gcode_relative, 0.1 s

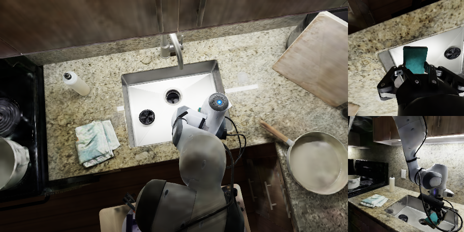R 451 -249 51, -1 0 -100, 31 95 0, 60. Camera 276 -63 1115, 21 -4 -98, -18 -98 0

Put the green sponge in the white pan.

G91 G1 X-12.3 Y-24.2 Z5.0 A0.2 B-0.3 C-4.2 S19.8
